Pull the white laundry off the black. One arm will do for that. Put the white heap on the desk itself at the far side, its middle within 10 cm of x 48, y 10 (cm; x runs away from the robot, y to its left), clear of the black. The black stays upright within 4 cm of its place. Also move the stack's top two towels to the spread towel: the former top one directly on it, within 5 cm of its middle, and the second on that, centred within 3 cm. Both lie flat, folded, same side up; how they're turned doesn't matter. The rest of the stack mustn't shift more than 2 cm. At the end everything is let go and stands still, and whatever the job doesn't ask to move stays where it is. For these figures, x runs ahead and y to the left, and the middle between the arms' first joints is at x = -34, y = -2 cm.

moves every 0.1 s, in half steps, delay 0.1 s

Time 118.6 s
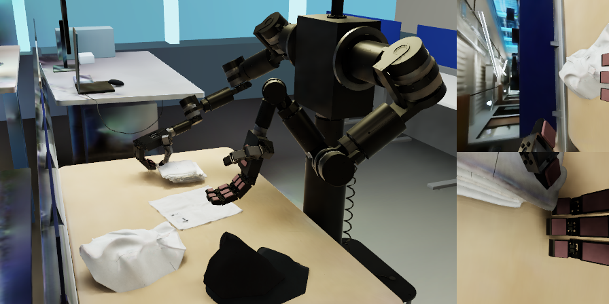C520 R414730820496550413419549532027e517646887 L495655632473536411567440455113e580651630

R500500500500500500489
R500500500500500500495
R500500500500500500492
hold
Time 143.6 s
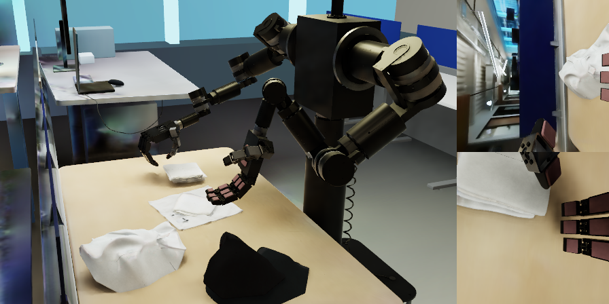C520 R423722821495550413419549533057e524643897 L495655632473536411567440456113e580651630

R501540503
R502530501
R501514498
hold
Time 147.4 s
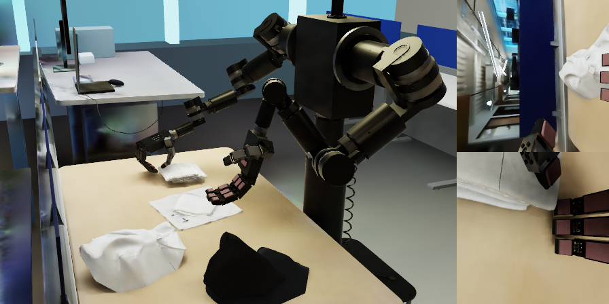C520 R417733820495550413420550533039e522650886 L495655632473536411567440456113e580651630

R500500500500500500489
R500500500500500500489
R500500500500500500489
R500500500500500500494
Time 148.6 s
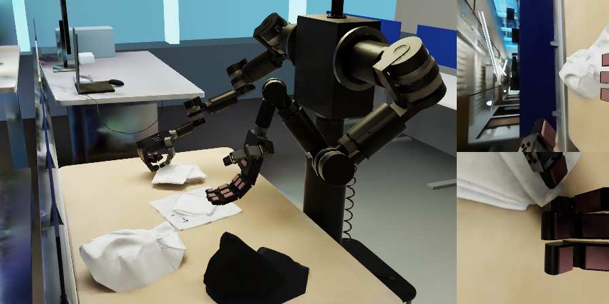C520 R417733820495550413420550533000e522650886 L495655632473536411567440456113e580651630

hold
hold
hold
hold
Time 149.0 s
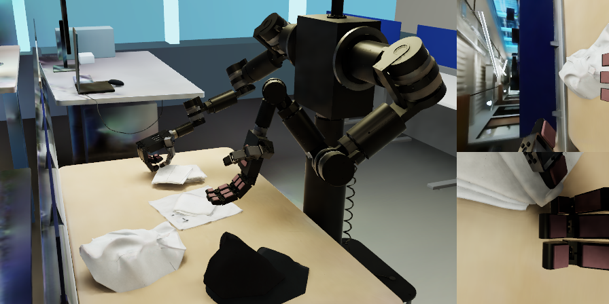C520 R417733820495550413420550533000e521649886 L495655632473536411567440456113e580651630

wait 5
R494482493
R490464488
R485442477
R481426470
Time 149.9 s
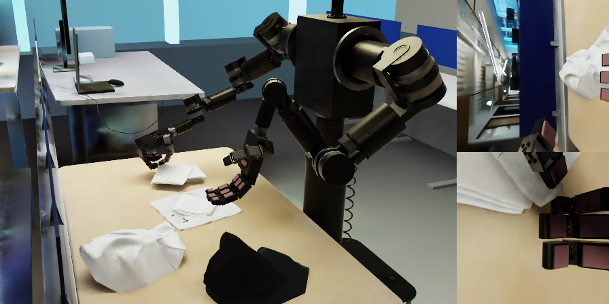C520 R416727817495549413420550533000e518646888 L495655632473536411567440456113e580651630

R485420460
R491422454
R499422451
R504422448
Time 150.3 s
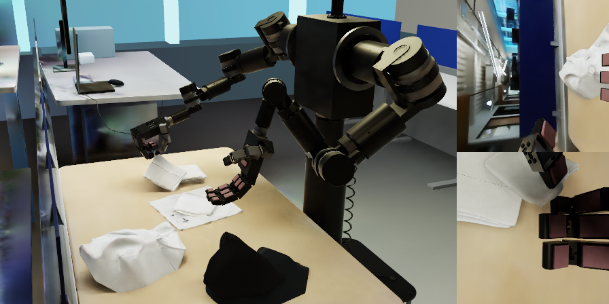C520 R414711808495550413420550533000e509635893 L495655632473536411567440456113e580651630

R509424446
R514426445e488494493
R515430448500498500500e495504490
R519436449
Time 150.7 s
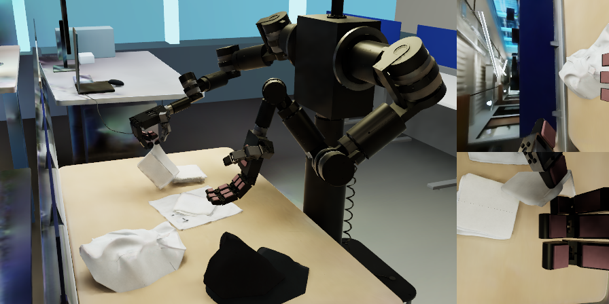C520 R416695797495551414419549533000e504630893 L495655632473536411567440456113e580651630

R513446458498498499500
R510456465
R504476482e503514491
R501494496e510518495
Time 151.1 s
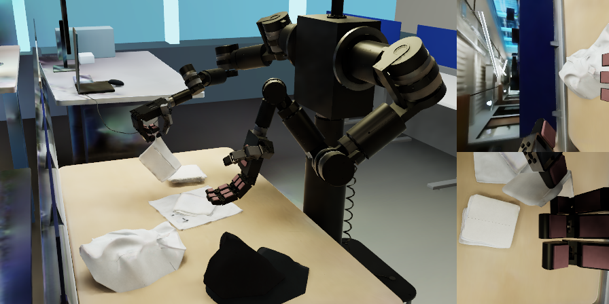C520 R419684789496550413419550532000e501629891 L495655632473536411567440456113e580651630

hold
hold
hold
hold
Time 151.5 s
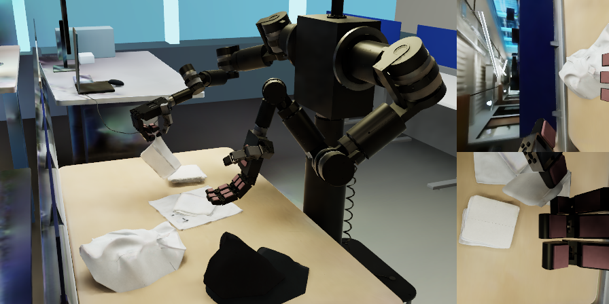C520 R419684788497550413420550532000e503631890 L495655632473536411567440456113e580651630

hold
hold
hold
hold
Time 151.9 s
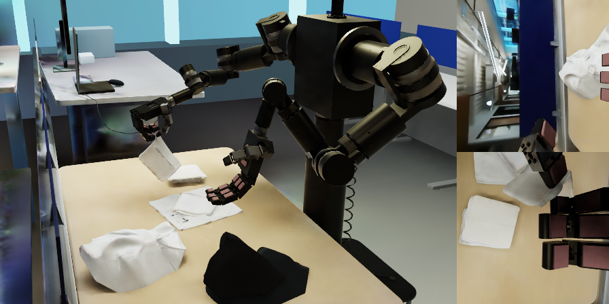C520 R419684788497550413420550532000e503631890 L495655632473536411567440456113e580651630

hold
hold
hold
hold
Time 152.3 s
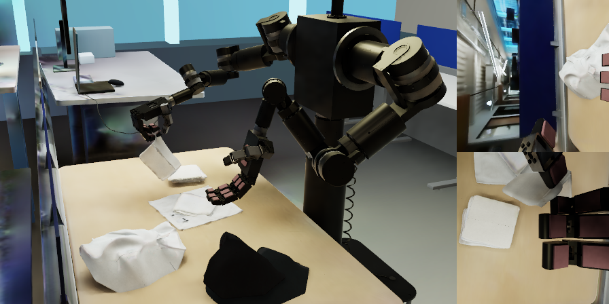C520 R419684788497550413420550532000e503631890 L495655632473536411567440456113e580651630

R513498481
R526498465499498502500
R547496436
R564496417499496502500e514556445
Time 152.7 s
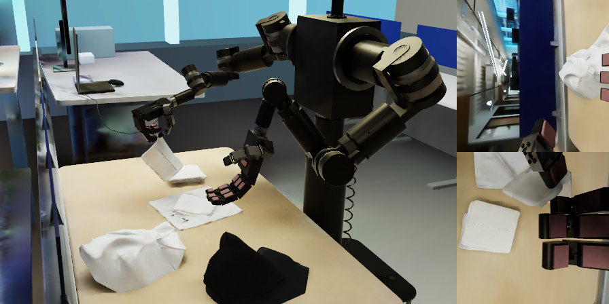C520 R423683783496549413419550532000e503634887 L495655632473536411567440456113e580651630

R576494402499494502500e518562434
R581492395497496501500
R580492391497496503500
R579494395497496501500
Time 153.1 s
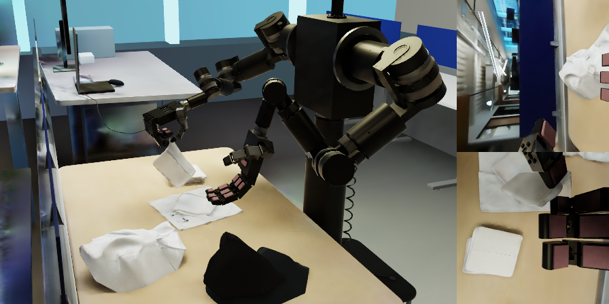C520 R439682762498549413417548529000e505645873 L495655632473536411567440456113e580651630

R581492395497494501500
R581492393497494501500
R582494392
R581492393499496502500
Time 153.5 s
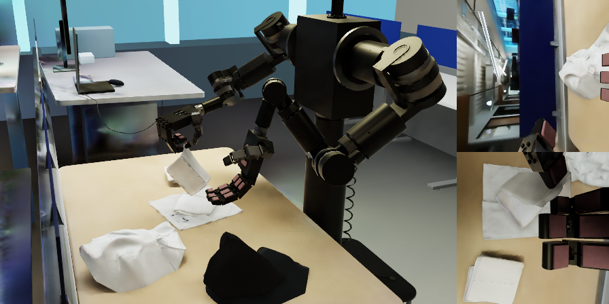C520 R456681740499548412416547527000e507653853 L495655632473536411567440456113e580651630

R579504399497494501500
R572518409
R554528433
R541534451
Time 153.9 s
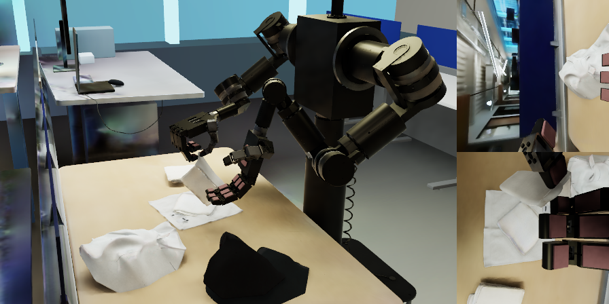C520 R469682722501547412415547525000e512659835 L495655632473536411567440456113e580651630

R514536484
R498532506e526514511
R479532529e519512530
R470534540
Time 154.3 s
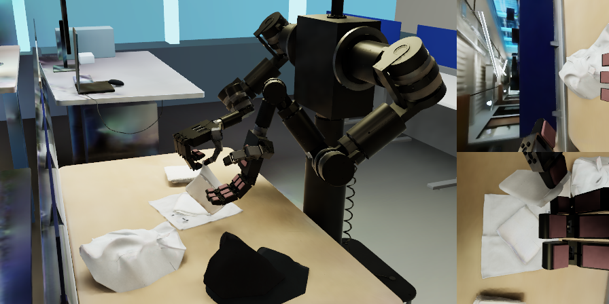C520 R473690717501547412415547524000e518662833 L495655632473536411567440456113e580651630

R466534545
R466534547
R466536547
R466536545
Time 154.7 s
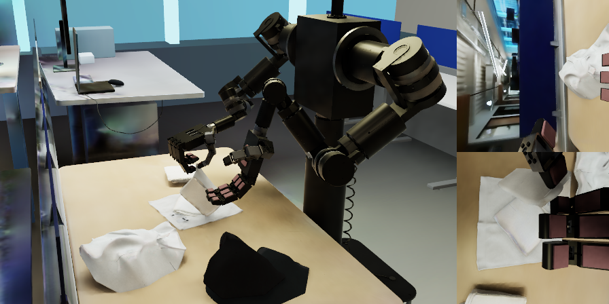C520 R466697727501547412415547524000e518662842 L495655632473536411567440456113e580651630

R467538543e512504538
R467540543e515504535
R472544543
R470544540
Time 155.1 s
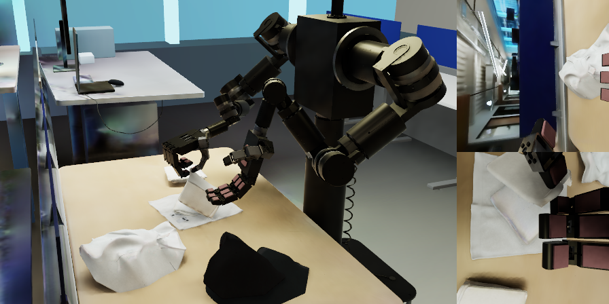C520 R459705736501547412415547524000e520662851 L495655632473536411567440456113e580651630

R474546537
R474548535
R474550535
R477552534
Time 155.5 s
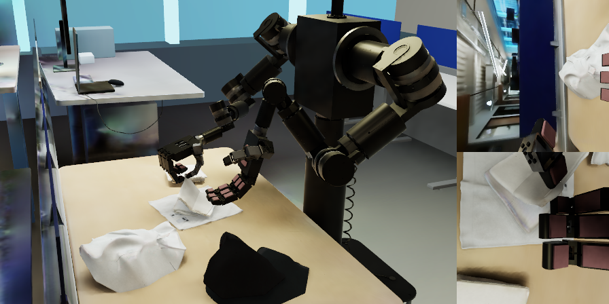C520 R454714742501547412415547524000e521662855 L495655632473536411567440456113e580651630

R478552532e522510504
R478552532e523510500
R484542526
R489530519
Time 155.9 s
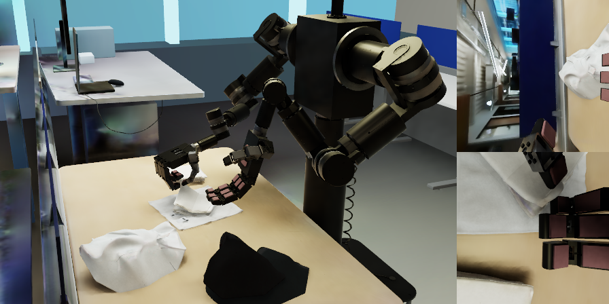C520 R448726750501547412415547524000e525663857 L495655632473536411567440456113e580651630

R495514509
hold
hold
hold
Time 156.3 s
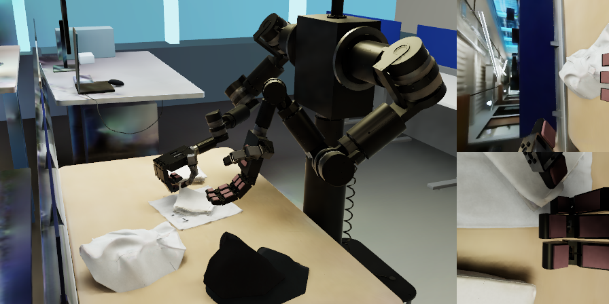C520 R447729752501547412415547524000e526664857 L495655632473536411567440456113e580651630

R500500500499500502538
R500500500499500502538
R500502500500500500512
hold
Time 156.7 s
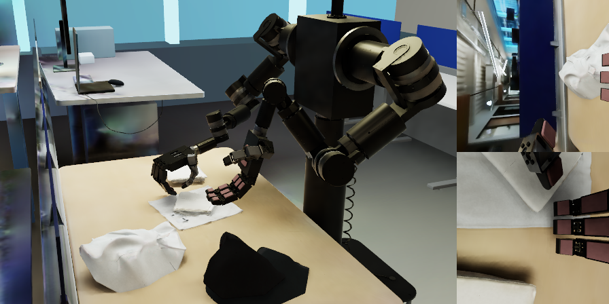C520 R447729752501547412415547524040e526664857 L495655632473536411567440456113e580651630

hold
hold
hold
R482490498
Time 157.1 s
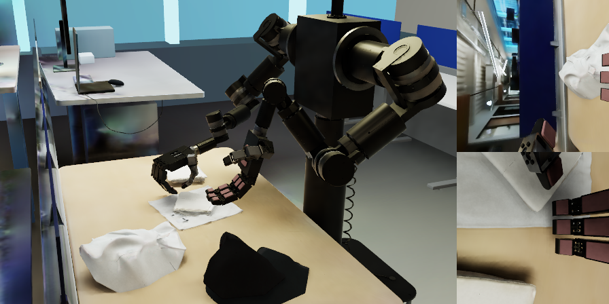C520 R447729752501547412415546524039e526664857 L495655632473536411567440456113e580651630

R462478494
R463438497
R475402499
R473396526
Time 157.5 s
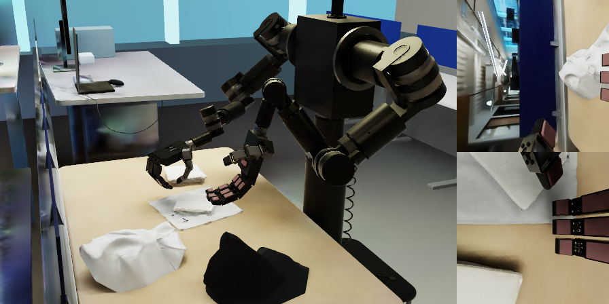C520 R441719751501547412415547524039e518659859 L495655632473536411567440456113e580651630

R468400552
R463418572
R460432586
R464446581
